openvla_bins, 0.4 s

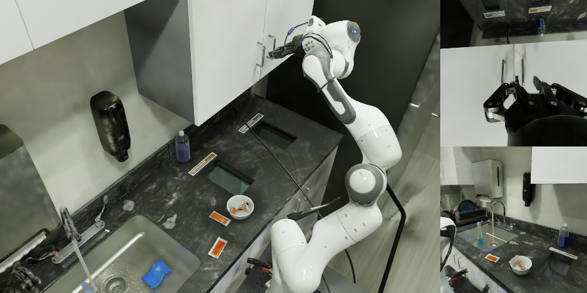R 210 -358 1483, -59 -1 81, -71 49 -51, 46. Camera 1419, 0 -72 -70

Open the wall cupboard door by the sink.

106 128 157 128 127 129 129
